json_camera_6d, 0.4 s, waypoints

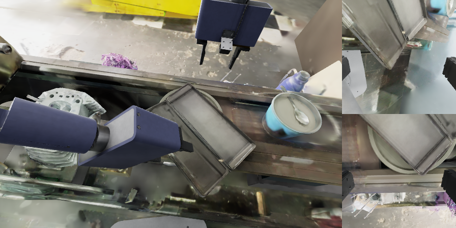R 129 -149 463, -9 66 75, -99 -15 1, 77. L 0 80 333, 66 30 69, 75 -38 -54, 81. Base. Head -6 60. Camera 491, 7 -50 -86
{"right": {"position": [0.129, -0.149, 0.463], "rotation": [-0.112, 0.739, -0.664, -0.989, -0.145, 0.005], "gripper": 0.077}, "left": {"position": [0.000, 0.080, 0.333], "rotation": [-0.103, -0.873, 0.476, 0.747, -0.384, -0.542], "gripper": 0.081}, "base": [0.000, 0.000, 0.000], "head": [-0.105, 1.047]}

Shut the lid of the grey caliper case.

{"right": {"position": [0.130, -0.148, 0.464], "rotation": [-0.124, 0.732, -0.670, -0.987, -0.158, 0.011], "gripper": 0.078}, "left": {"position": [0.025, 0.111, 0.371], "rotation": [-0.103, -0.873, 0.476, 0.747, -0.384, -0.542], "gripper": 0.081}, "base": [0.000, 0.000, -0.002], "head": [-0.103, 1.047]}
